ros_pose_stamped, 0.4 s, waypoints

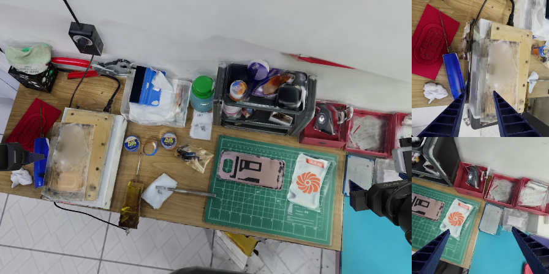R 342 -318 186, 55 15 -82, 27 -96 0, 103. L 308 411 133, 33 -30 -89, 7 -94 35, 46. Camera 168 9 961, 27 3 -96, 13 -99 0
right_pose: {position: {x: 0.3424, y: -0.3181, z: 0.1860}, orientation: {x: -0.946, y: -0.133, z: -0.294, w: 0.039}}
right_gripper: {position: 0.1034}
left_pose: {position: {x: 0.3084, y: 0.4109, z: 0.1333}, orientation: {x: 0.971, y: 0.064, z: 0.159, w: 0.167}}
left_gripper: {position: 0.0460}

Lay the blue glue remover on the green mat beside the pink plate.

left_pose: {position: {x: 0.2928, y: 0.4673, z: 0.1059}, orientation: {x: 0.966, y: 0.141, z: 0.149, w: 0.159}}
left_gripper: {position: 0.0451}
